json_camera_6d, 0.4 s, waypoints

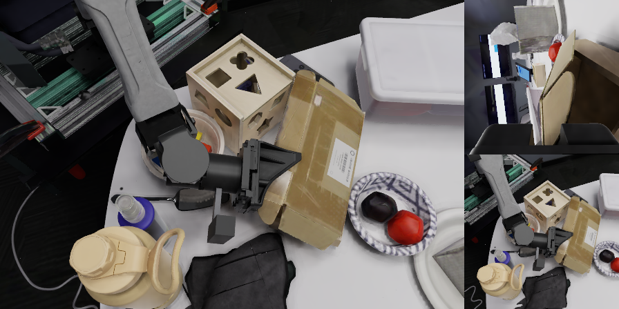R 99 3 517, 98 14 15, -19 37 91, 3. Camera 582, 0 -45 -89
{"arm": {"position": [0.099, 0.003, 0.517], "rotation": [-0.069, 0.919, -0.388, -0.186, 0.370, 0.910], "gripper": 0.003}}

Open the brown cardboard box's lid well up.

{"arm": {"position": [0.091, 0.006, 0.533], "rotation": [-0.136, 0.957, -0.256, -0.472, 0.164, 0.866], "gripper": 0.001}}
